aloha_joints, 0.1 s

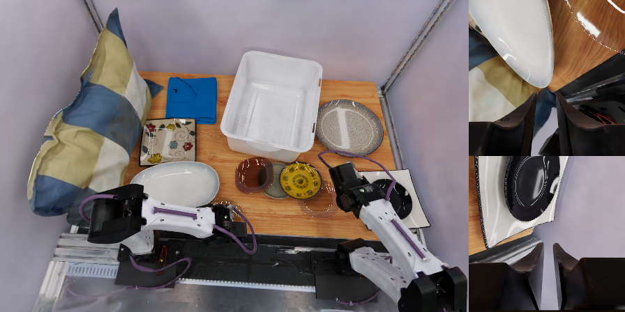R joints 18 55 33 -53 50 -20, 170 -400 128, 39 -69 -61, 32 -52 79, 15. L joints -82 87 46 -73 -35 -20, 103 209 80, 51 42 -75, -75 -21 -63, 22. Camera -142 33 959, 47 2 -88, 6 -100 1
[-1.423, 1.525, 0.795, -1.266, -0.615, -0.348, 0.26, 0.321, 0.963, 0.583, -0.932, 0.878, -0.342, 0.17]

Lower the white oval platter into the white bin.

[-1.404, 1.533, 0.761, -1.203, -0.627, -0.315, 0.25, 0.321, 0.963, 0.583, -0.932, 0.878, -0.342, 0.17]
